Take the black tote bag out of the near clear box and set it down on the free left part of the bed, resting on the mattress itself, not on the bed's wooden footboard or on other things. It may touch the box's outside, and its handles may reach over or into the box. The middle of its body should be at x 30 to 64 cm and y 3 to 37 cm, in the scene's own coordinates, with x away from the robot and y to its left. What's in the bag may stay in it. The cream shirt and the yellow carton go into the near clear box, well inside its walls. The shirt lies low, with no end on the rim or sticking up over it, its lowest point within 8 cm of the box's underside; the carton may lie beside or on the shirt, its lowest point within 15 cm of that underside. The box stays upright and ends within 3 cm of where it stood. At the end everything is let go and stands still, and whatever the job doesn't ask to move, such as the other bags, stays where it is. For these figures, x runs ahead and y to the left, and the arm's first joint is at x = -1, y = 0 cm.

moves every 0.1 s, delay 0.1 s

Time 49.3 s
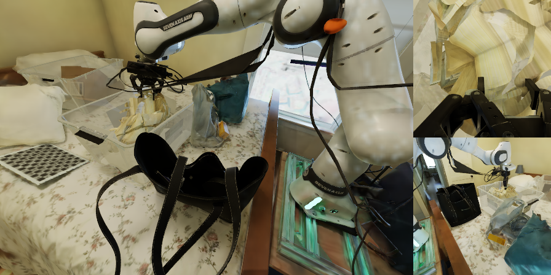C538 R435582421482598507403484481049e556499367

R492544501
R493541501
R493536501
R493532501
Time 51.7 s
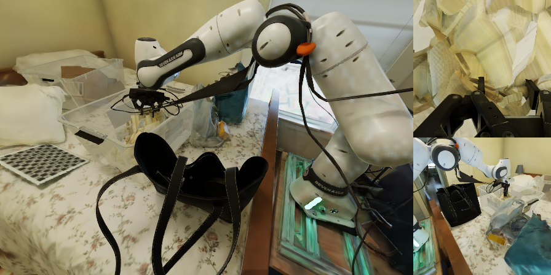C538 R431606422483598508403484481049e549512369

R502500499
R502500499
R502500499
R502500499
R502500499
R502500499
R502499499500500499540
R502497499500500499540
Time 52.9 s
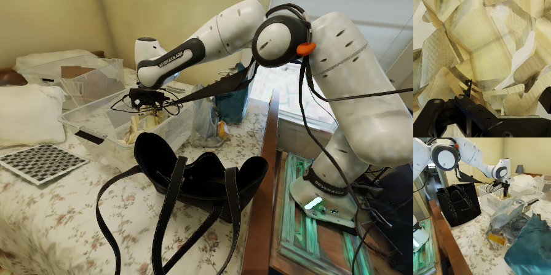C538 R431606423483598509403484481081e549511369

R509440496
R515427494
R521419491
R526418488
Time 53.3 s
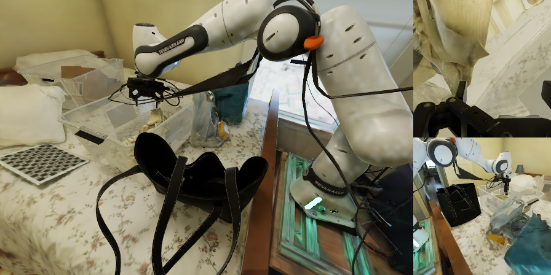C538 R432592424483598510403485481088e551506368

R528420485497499499500
R529423482496499499500
R523446483496498500500
R516468484496497500500
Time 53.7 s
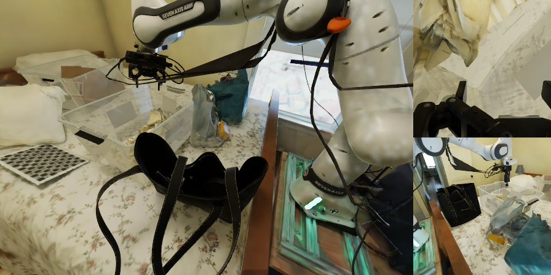C538 R437572425484598512403486483088e557497365

R510487485496497500500
R506496486496497500500
R504497487497497500500
R503494488497497500500
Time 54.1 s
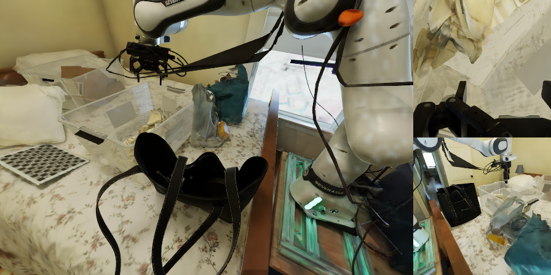C538 R440566423484598511402486483088e560493364

R503492490498497501500
R503493493
R504495496
R503498499
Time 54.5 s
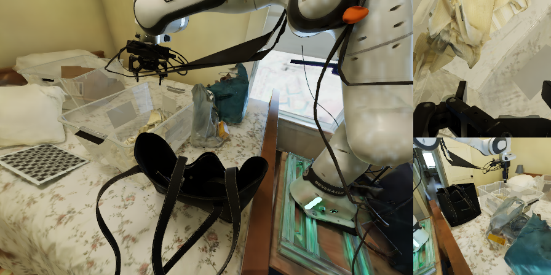C538 R440565421483598509403485481088e561492363

hold
R499502501
R498502501
R498501501
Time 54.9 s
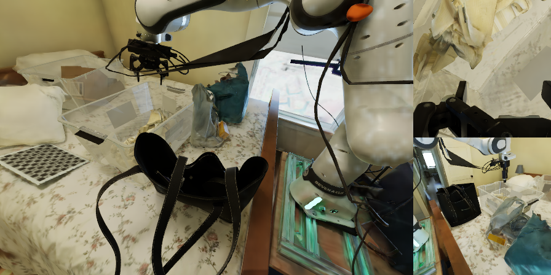C538 R441564420483598508403485481088e562490363

R497501501
R497501501
R497500501
R497500501
R497500501
R512499498499501501500
R526498494499501503500
R540497491499502504500
R539495491500501504500
R546493488500501504500
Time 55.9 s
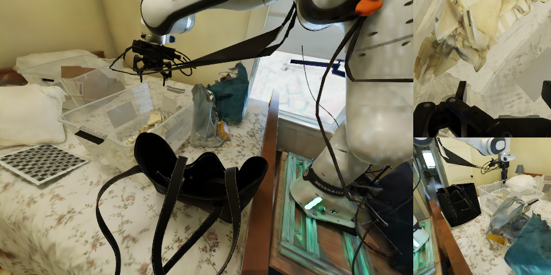C538 R446564420481598507403483482088e566487362

R549493486500501505500
R554494484499501505500
R545496487500501504500
R547496487500501504500
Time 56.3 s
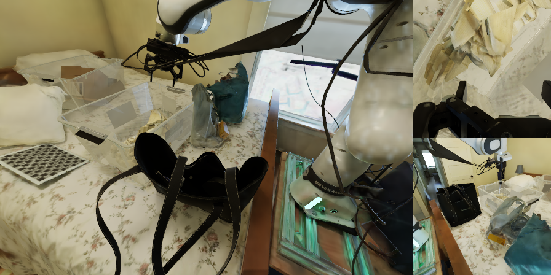C538 R457563417478597505404479484088e576478357

R548495486500501505500
R552495485500501506500
R543495489501501505500
R545495489501502505500
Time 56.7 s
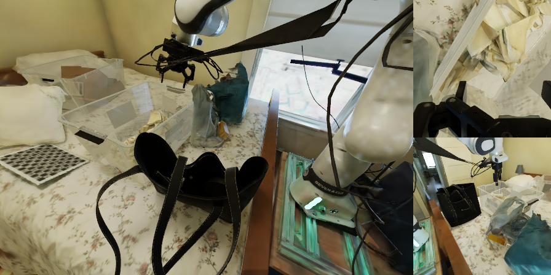C538 R469562414474596503404475485088e586472350

R546496490501502505500
R551497490501502506500
R542497493502501505500
R544498496502502505500
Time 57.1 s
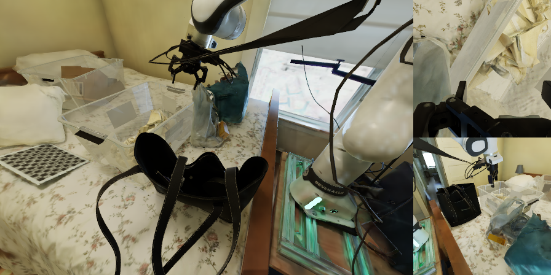C538 R481562411470595502405470487088e594468343

R546499497501502505500
R550501498501502506500
R541500500501501505500
R542502501501502505500
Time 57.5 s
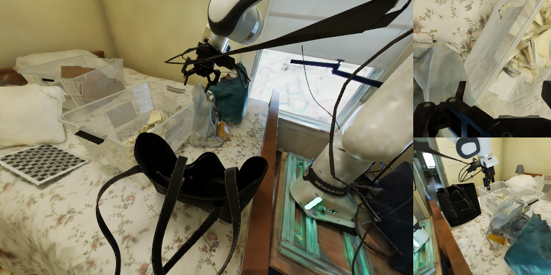C538 R493563410466594501406467489088e602466337

R542504503501502506500
R546507505501502506500
R538505505502501505500
R538506507502501505492
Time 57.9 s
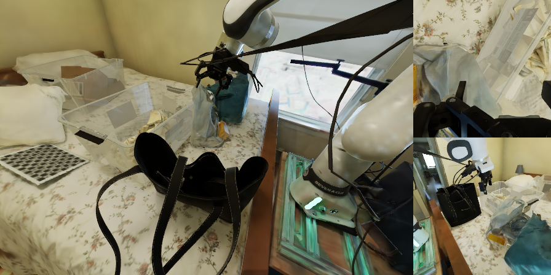C538 R503566411463593500408463490088e607466332

R537508508502502505492
R541511511501502505494
R533508509501502504500
R533510512502501504495
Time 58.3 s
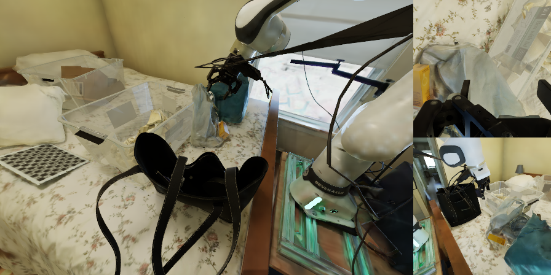C538 R514570413459591500409459492080e612465329

R533512514502501505495
R536515517501501505495
R529511514501502504500
R529513516502502504495
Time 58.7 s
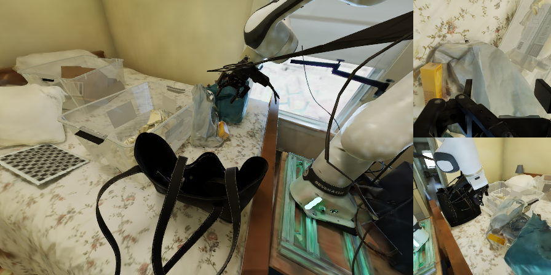C538 R524575416456590499411456493075e614466329

R529515518502502504495
R532520521501501504495
R526516519501501503500
R526519522501501503495
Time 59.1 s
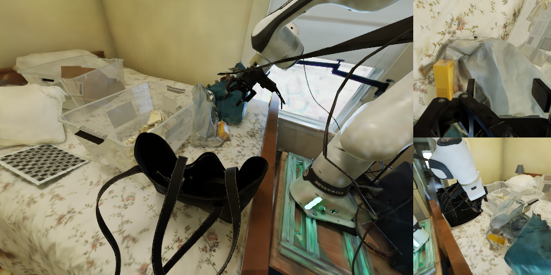C538 R535580421452588499413452495070e616466331

R527521523501501503495
R531525525501501503500
R525521522
R524524522500501502493
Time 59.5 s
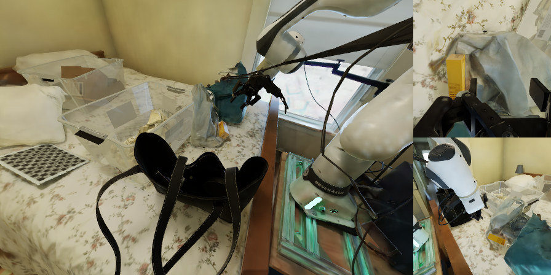C538 R543586426448586499414448496065e614466335

R522526524499501503493
R524530527499501504495
R519524525499501503500
R512529525
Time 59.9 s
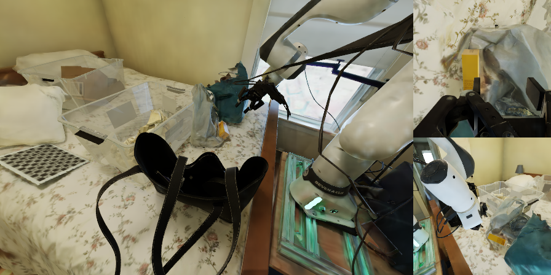C538 R551594430446584500416446498058e612466342

R505533526499500502500
R502537526
R502533524499499502500
R499531522
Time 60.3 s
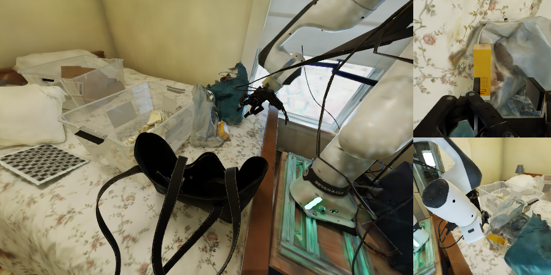C538 R554603434444583500417444499058e606468351

R496527521
R493523519500500502500
R493520517
R493516514
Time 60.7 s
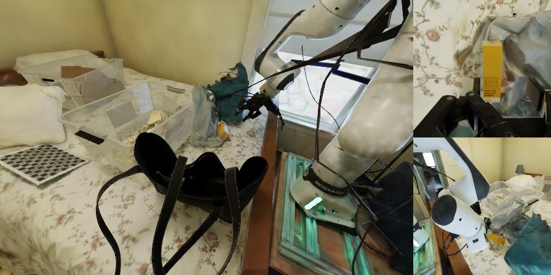C538 R553610437443582499418443499058e600471358

R493513513
R494511512
R494510512
R495510511500499502500
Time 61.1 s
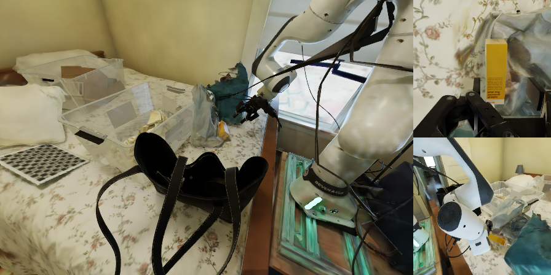C538 R552615439443582499418443500058e597473363

R495510511
R496507510
R497505510
R497502509
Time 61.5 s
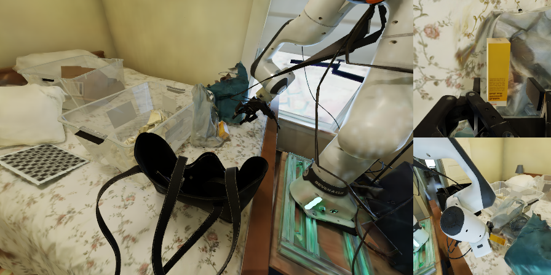C538 R551617440442582499418442499058e595475365

R497501508
R498500507
R498500507
R499500506
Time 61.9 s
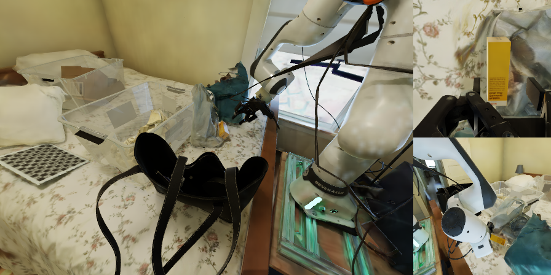C538 R551618440442581499419442499058e595475366

R499501504
R499501502
hold
hold
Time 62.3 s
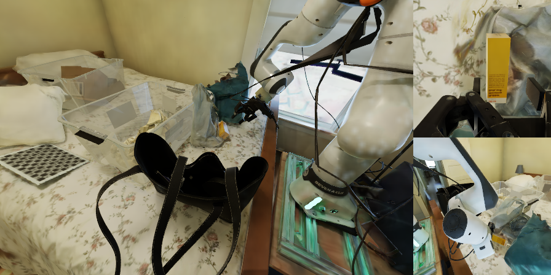C538 R551618442441581499419441499058e594476367

hold
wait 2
R490510503
R481520505500498500500
R475529507
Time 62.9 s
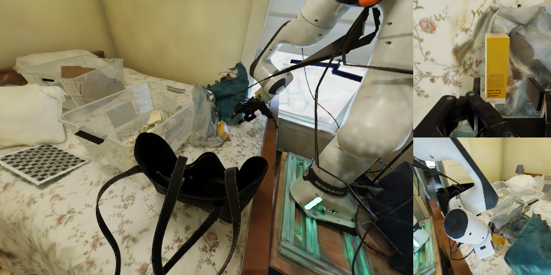C538 R549619442441581499419441499058e593477368

R478529507499497499500
R482529506
R485526506
R487522504
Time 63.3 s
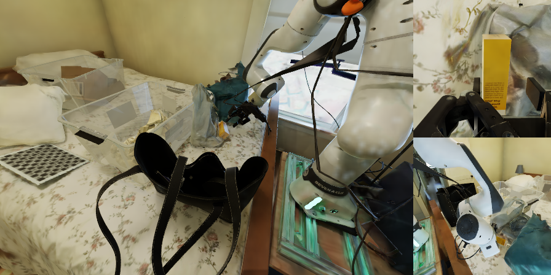C538 R542626443440580497420440498058e588481373

R489518503
R491515503
R493513502
R495511502
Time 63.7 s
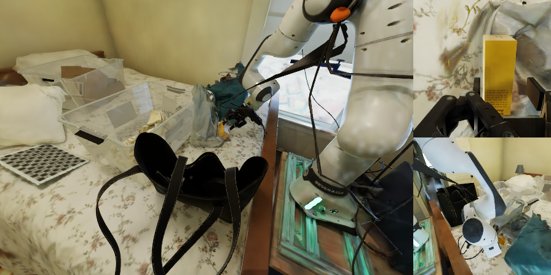C538 R539631443440580496420440498058e585485377

R495511502
R496511502502500497500
R496511502502500497500
R498509502502500497500
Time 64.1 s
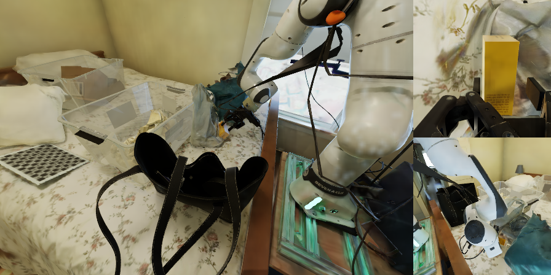C538 R537633443439579496421439497058e584487378

R500507502501500497500
R500505501501500497500
R500504501501500497500
R500503501501501497500
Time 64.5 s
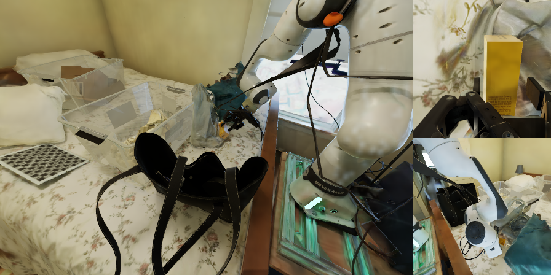C538 R536634444439579496421439497058e583487379

R500503501501501497500
R500503501501501497500
R500502500
hold
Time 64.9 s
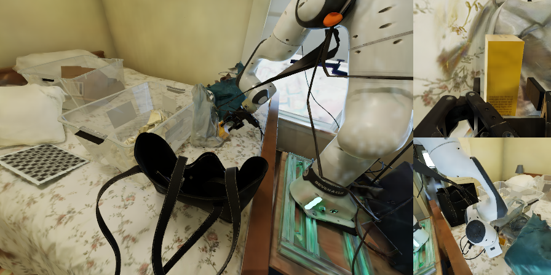C538 R536635444441580497420440497058e583488379

hold
hold
hold
hold
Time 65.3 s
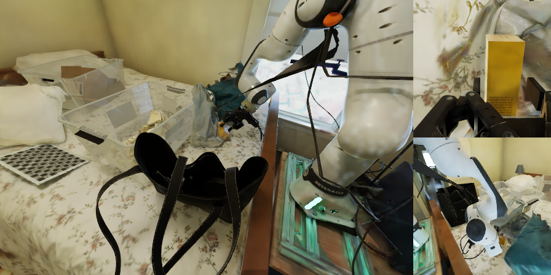C538 R536635444441581497419441497058e582488379

R501500500500500500460
R501500500500500500460
R501500500500500500460
R500499500500500500460
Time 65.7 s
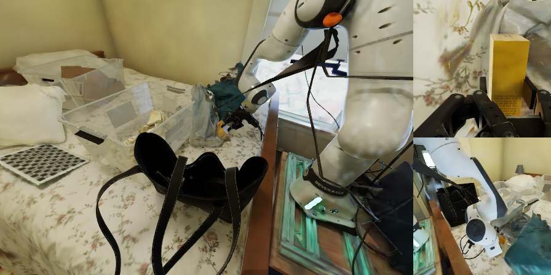C538 R537635444442581497419442497041e582488379

R500499500500500500463
R500499500500500500464
R500499500500500500464
hold
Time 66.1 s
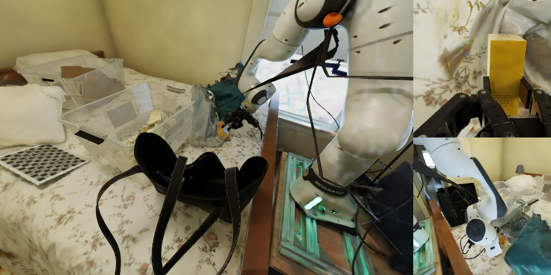C538 R536635444442581497419442497037e583487378

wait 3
R511480499
R521462499
R523442491503495499490
R520427482505491498490
R511421468507487497490
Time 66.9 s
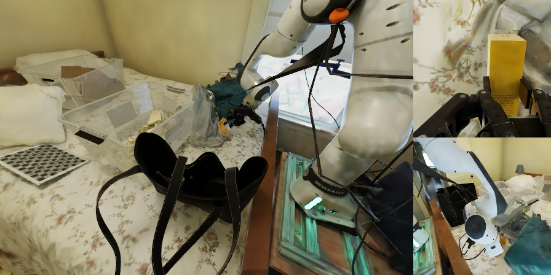C538 R540628446444583498418444495037e585483374

R503422457509485496490
R497426452510484495490
R495430450511484494490
R492433450511483494490
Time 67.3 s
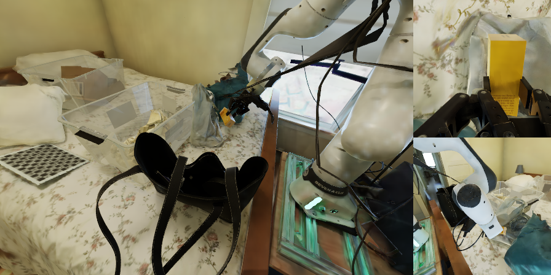C538 R539607438448585497417449478037e596472358

R490436451512483494490
R486439452512483494490
R483442453513483494490
R479445454513483494490
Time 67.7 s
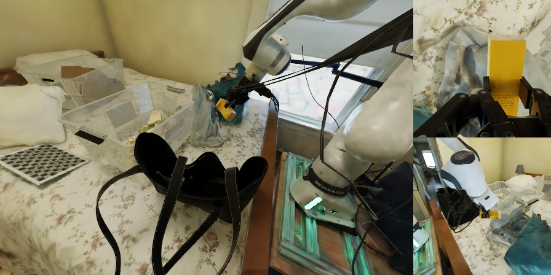C538 R533588426454589497420457458037e608466341

R478448455513483493490
R477450456513482493490
R478451456512482492490
R489467468508487494490
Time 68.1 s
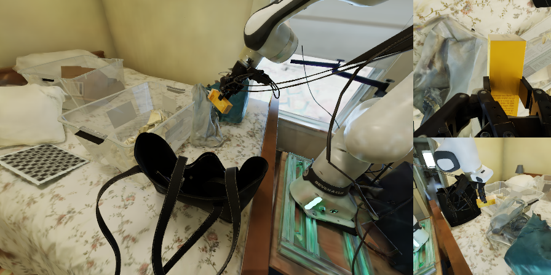C538 R522572414459591502427469439037e617466329

R500481481504493496490
R508493493501497497490
R511501498500498497490
R511503498499498496490
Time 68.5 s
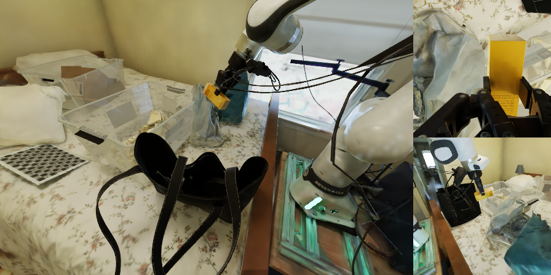C538 R518565408460592505431473433037e621466323

R511503498499498496490
R510502499500499497490
R507499500
R504498500
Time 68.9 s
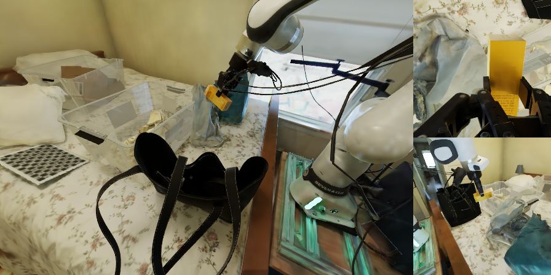C538 R520566408463593504431475432037e621466323

R502498499
R500499498
hold
hold
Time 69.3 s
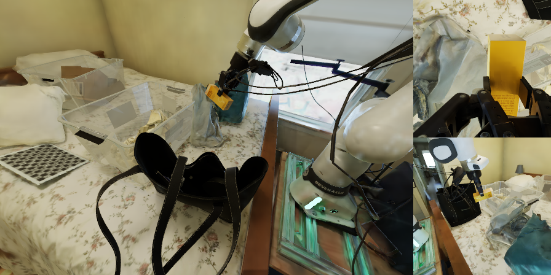C538 R521565408463593504431476432037e621466323

hold
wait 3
R485499506502497499490
R471498511504493498490
R458497517506491497490
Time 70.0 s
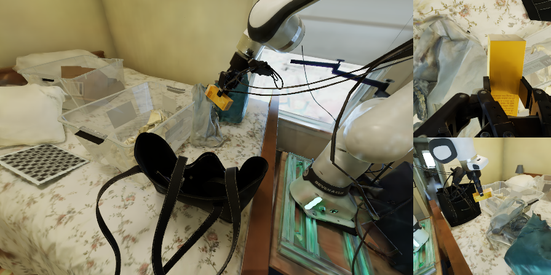C538 R520565407464593504432477431037e620466323

R459499518505492497490
R454501521505491497490
R450503523506491497490
R445502525506489496490
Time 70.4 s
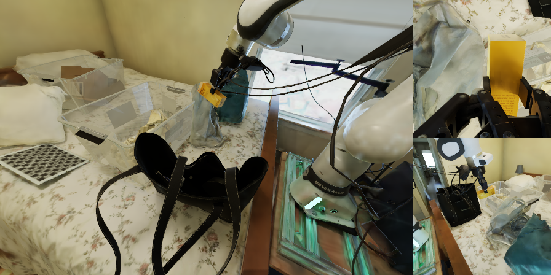C538 R512563410467594507437483424037e615466327

R452503521505491497490
R450504523505491497490
R449504524505491497490
R444503526506490497490
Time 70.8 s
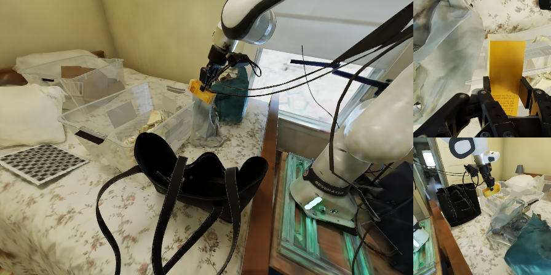C538 R501563415470595510444490418037e606466334

R452504521505492498490
R451506522504493498490
R450507524504493498490
R446507527504493498490
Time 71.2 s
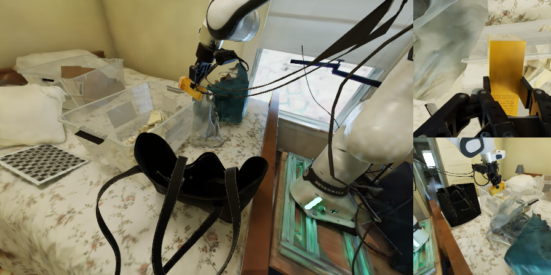C538 R490562420471595513450497413037e598467341

R454508523502494498490
R453509524501496499490
R452510526
R449510528500498500490
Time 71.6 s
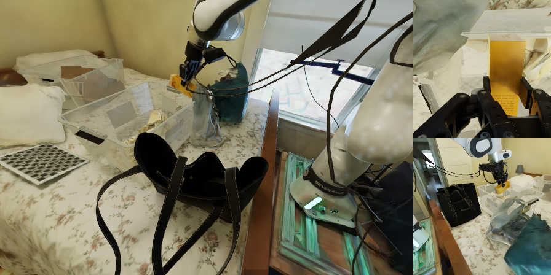C538 R479562426471594515454500411037e590470348

R456510523
R456512524
R454513526500499500490
R450513529
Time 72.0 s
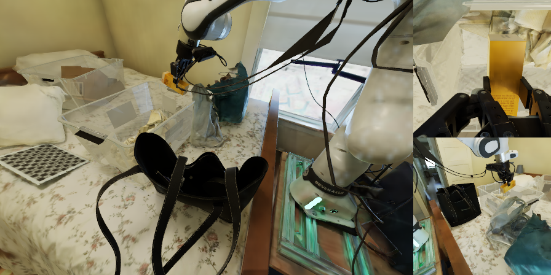C538 R469562433470594516455500411037e583475354

R457513524
R456518525500499500490
R455521526
R452523529500499501490
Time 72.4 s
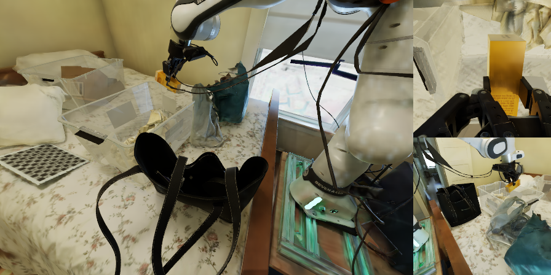C538 R459563440468593516455500411037e575481361

R459521523
R460529522
R461536521
R460541521
